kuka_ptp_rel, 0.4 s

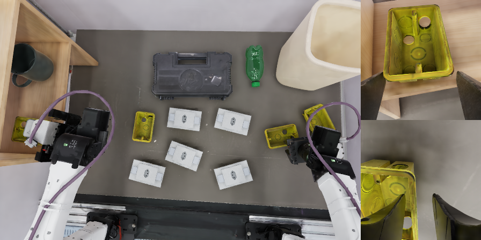R joints -12 94 56 -36 8 66, 322 -357 37, 23 -18 -95, -96 -22 -19, 34. L joints -9 95 84 -72 -80 -82, 329 420 254, 16 97 -17, 99 -17 -2, 85. Camera 314 -1 861, 11 6 -99, 4 -100 -6

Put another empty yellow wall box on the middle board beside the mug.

R: PTP_REL {A1 0.08, A2 -0.09, A3 -0.11, A4 0.00, A5 0.05, A6 0.05}
R: GRIP(0.0)
L: PTP_REL {A1 -9.99, A2 -1.39, A3 -1.02, A4 -0.50, A5 2.98, A6 2.57}
L: GRIP(84.3)
